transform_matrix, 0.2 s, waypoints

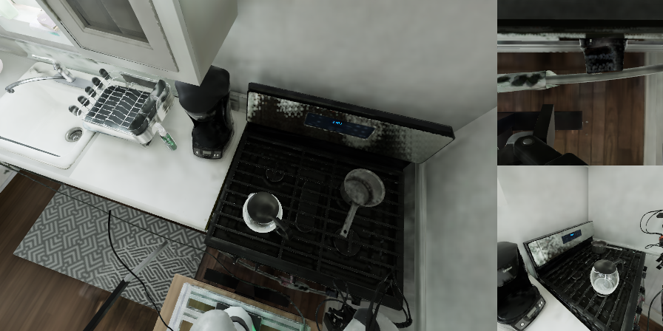R 161 -331 60, 34 0 -94, -1 -100 0, 88. Camera 248 16 902, 38 12 -92, 29 -96 -1
matrix: 0.939 -0.006 0.343 0.161 -0.005 -1.000 -0.004 -0.331 0.343 0.002 -0.939 0.060; gripper: 0.088

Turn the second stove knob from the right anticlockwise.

done
